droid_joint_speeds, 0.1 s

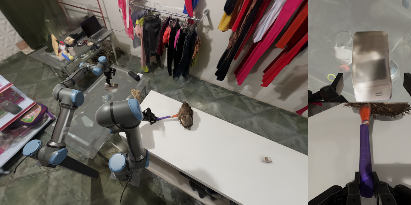R joints -70 -111 -143 -16 36 90, 455 -506 32, 27 -76 -59, -94 -34 0, 20. L joints -95 -154 -34 -82 90 74, 854 93 33, 0 0 -100, -98 -18 0, 88. Camera -160 -572 1163, 58 9 -81, 16 -99 0

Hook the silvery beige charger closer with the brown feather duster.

[0.07, 0.09, -0.01, -0.15, -0.14, 0.13, 1.00, 0.00, 0.00, 0.00, 0.00, 0.00, 0.00, 0.00]
